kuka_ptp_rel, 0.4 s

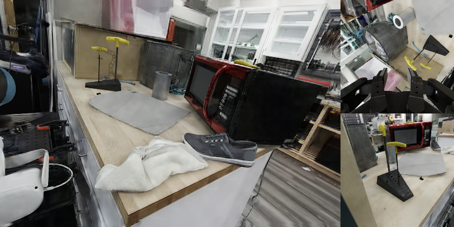R joints -224 -110 85 -64 -32 -323, 460 31 518, 58 61 -53, -74 12 -66, 38. Camera 240 -592 301, 61 70 -37, 79 -58 18

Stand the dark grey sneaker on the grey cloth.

PTP_REL {A1 0.05, A2 2.20, A3 -0.86, A4 -1.93, A5 -2.24, A6 12.94}
GRIP(37.8)
